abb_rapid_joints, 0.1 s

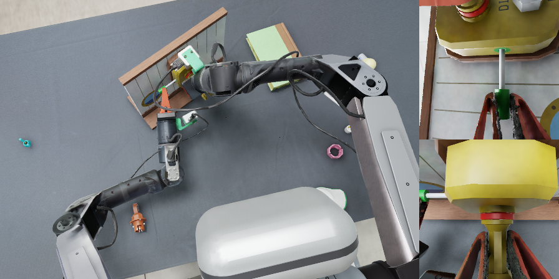R joints 37 168 -85 -34 -75 63, 554 5 195, 48 19 -85, 41 -91 2, 14. L joints 0 154 -80 147 73 -8, 558 101 166, 97 -16 18, 20 9 -98, 11. Camera 164 69 1029, 26 -7 -96, -25 -97 0
T_ROB_R: MoveAbsJ [36.8,167.8,-85.2,-34.0,-74.6,62.5], vmax, fine, tool0;
T_ROB_R: g_MoveTo 13.9;
T_ROB_L: MoveAbsJ [0.4,153.9,-79.9,146.9,72.7,-8.2], vmax, fine, tool0;
T_ROB_L: g_MoveTo 11.1;

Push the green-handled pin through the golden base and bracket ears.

T_ROB_R: g_MoveTo 0.0;
T_ROB_L: MoveAbsJ [0.3,155.1,-80.6,146.7,72.4,-7.8], vmax, fine, tool0;
T_ROB_L: g_MoveTo 0.0;
